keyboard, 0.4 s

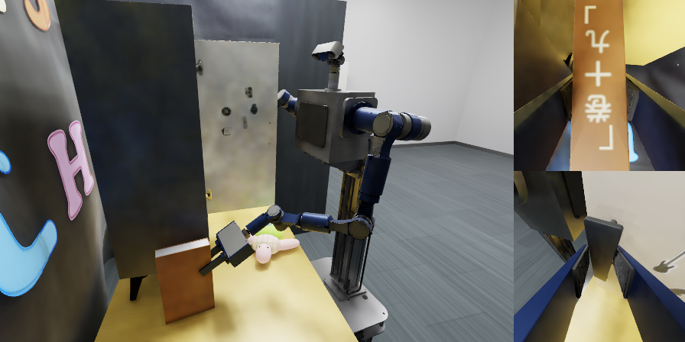R 44 215 1240, 54 55 -64, -76 0 -65, 29. L -182 593 689, -80 49 -34, 39 0 -92, 40. Camera 768, 0 34 94, 100 0 0

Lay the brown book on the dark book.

R> x6 L> d55 r24 w3 i2 e1 l2 x7
